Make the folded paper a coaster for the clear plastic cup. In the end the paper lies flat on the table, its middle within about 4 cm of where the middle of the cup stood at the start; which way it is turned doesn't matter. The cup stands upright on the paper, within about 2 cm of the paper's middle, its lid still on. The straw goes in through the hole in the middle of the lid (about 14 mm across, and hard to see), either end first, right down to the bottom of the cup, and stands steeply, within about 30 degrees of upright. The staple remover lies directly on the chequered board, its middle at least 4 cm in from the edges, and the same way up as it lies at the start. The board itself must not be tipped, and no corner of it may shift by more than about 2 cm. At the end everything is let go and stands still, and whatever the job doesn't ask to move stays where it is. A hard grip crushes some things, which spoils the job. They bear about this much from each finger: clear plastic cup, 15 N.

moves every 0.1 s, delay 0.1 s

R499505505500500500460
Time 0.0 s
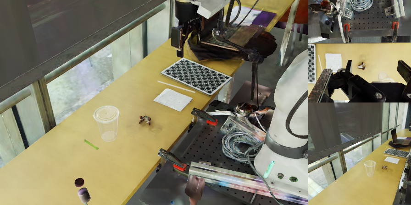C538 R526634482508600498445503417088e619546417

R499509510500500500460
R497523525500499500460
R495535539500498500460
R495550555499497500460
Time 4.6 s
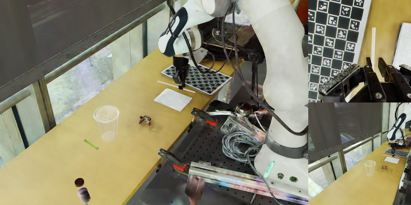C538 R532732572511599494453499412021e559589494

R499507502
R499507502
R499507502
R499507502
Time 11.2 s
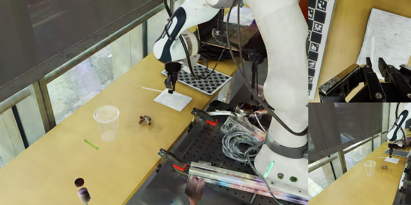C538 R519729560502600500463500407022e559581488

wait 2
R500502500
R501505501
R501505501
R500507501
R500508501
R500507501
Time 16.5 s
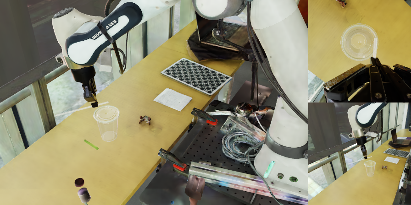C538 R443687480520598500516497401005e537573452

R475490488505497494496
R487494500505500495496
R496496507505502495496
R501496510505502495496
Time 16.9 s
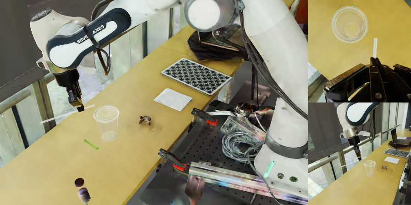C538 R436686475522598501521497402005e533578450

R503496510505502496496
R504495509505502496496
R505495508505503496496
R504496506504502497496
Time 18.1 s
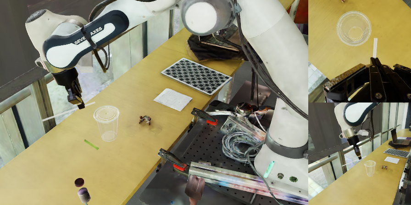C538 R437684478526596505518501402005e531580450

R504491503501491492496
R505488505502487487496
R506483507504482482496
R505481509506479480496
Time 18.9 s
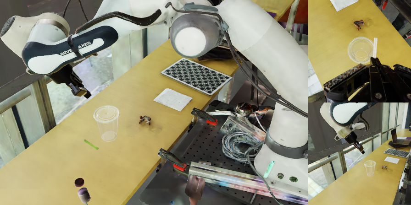C538 R444672481553579531548502412005e523593442

R504481512512476479496
R504481513513476479496
R507483514514477480496
R509484514515477480496
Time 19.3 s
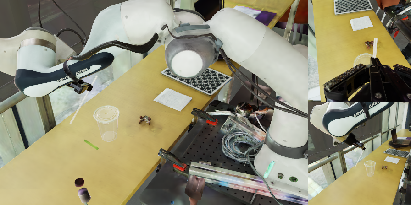C538 R445666484558560555567503426005e520599435

R514488514516477480496
R518490515516477481496
R519491515517476482496
R520491516517475483496
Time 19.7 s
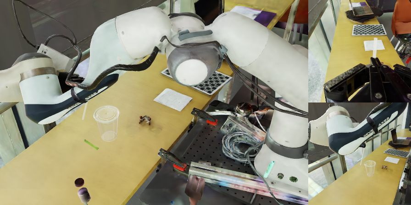C538 R447662487553535577582504442005e520597427

R522492515517475485496
R524494514516476486496
R524500512513479489496
R523506510510482492496
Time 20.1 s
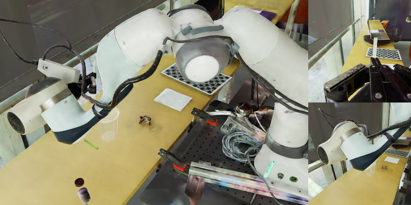C538 R449658491538509592592502462005e523590422

R519513508505487495496
R516518506501491497496
R512520505497494498496
R509520504496496499496
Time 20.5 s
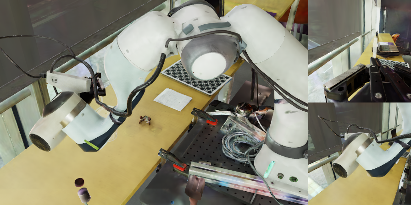C538 R452661492530499596596501470005e525587420

R507517503495497499496
R505515503495497499496
R505514503495498499496
R505513503496498499496
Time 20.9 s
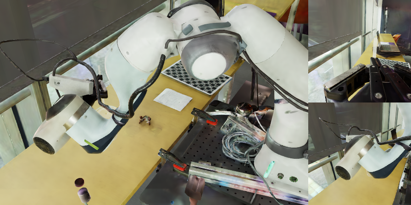C538 R453662492529499596596500471005e525587420

R505513503496498499496
R505513503496498499496
R505512503496498499496
R505512503496498499496
R505510502496498500496
R504506502497499500496
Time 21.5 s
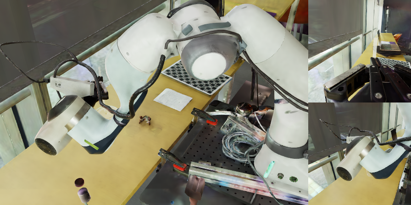C538 R453664493528500596596499472005e525587420

R503501501
R502498501
R501497500
hold
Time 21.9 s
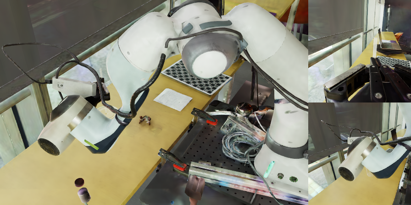C538 R454665493527502596596499473005e525586420

hold
R500502499
R500503499
R500503499
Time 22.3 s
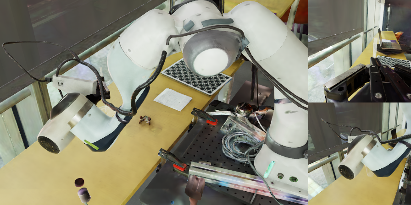C538 R454664493527502596596499473005e526585420

R500502499
hold
hold
hold
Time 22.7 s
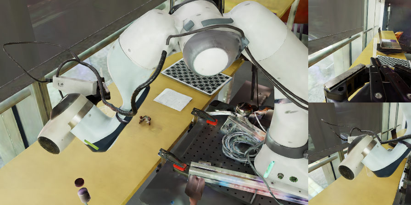C538 R454665493527503596596499473005e526585420

hold
R499503499
R499506499
R499507499
R499509499
R499511500
R498509500
R498510500
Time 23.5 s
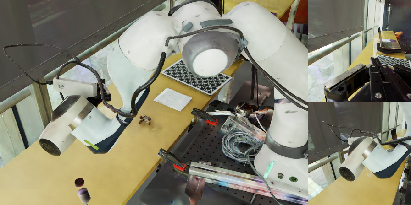C538 R455667493527503596596498473005e525586420

R497511500
R497510500
R496508500
R496506500
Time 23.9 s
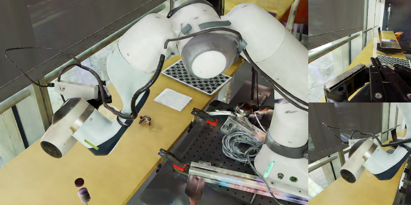C538 R455668493527502596596498473005e525587420

R495504500
R495503500
R495503500
R496504500
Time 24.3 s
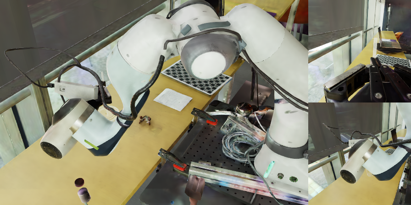C538 R454669493527502596596498473005e525588420

R498504500
R499503500
hold
hold
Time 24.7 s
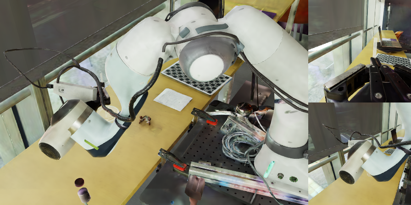C538 R454670493527503596596499473005e524589420

R501498500
R501498500
R502498500
R502498500
R502498500
R502498500
R502498500
R502498500
R502498500
R502498500
R502498500
R501498500
R501498499
R501498499
R501498499
R501504499
R501509499
R501522499
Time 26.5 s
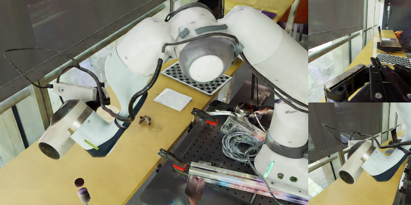C538 R454670493528503596596499472005e524590420

R500534500
R498545500
R496553500
R493553500
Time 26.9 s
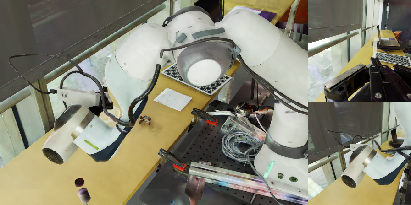C538 R456678493528502596596498472005e522594420

R490551500
R489544500
R489538500
R489530501
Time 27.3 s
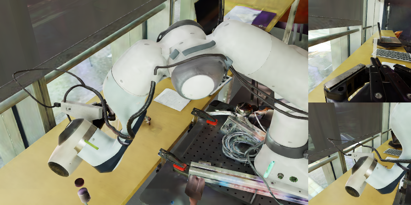C538 R457689493527500596596498473005e520601419

R490525501498500502496
R491520502498500502496
R492516502498500502496
R492514502498500502496
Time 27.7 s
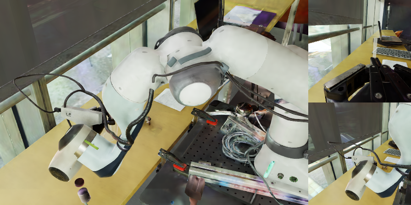C538 R456692493527500596596498473005e519605419

R493513502498500502496
R493513501498500502496
R493513501
R494512501
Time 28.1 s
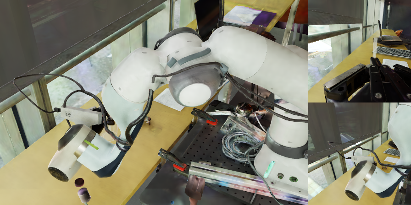C538 R455693493527501596596498473005e518606420

R496509501
R498505501
R499501500
hold
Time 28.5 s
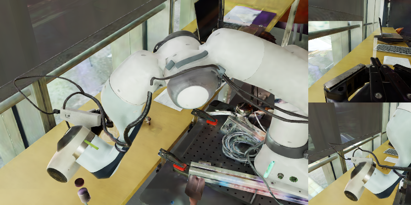C538 R454695493528502596596499472005e518608420

hold
hold
hold
hold
R500499499500500499540
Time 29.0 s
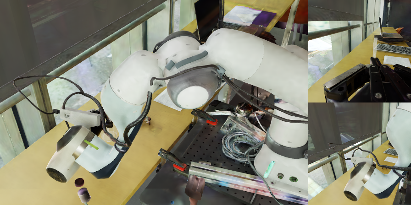C538 R454695493528502596596499472005e518608420

R500499499500500499540
R499499495500500499540
R498498491500500500540
R494497479500500500540
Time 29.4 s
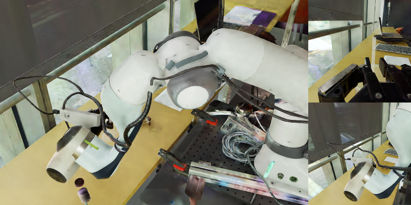C538 R454696492527503596596499473034e518608420

R491496468500500499540
R489497457500501499540
R488499450500502499536
R490511459499503499527
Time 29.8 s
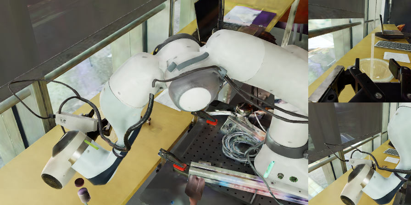C538 R450696482526506596596500474070e518610417

R492522471497505499517
R496536491495507499508
R498546506493508500500
R500548513492508501500
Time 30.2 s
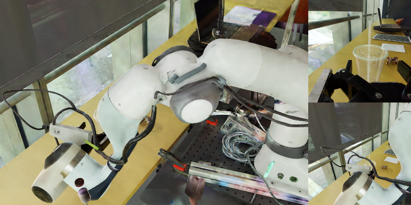C538 R449704475530512595595500470088e517617416

R499547515491508501500
R497537512492506501500
R495527507494504501500
R495516502496502500500
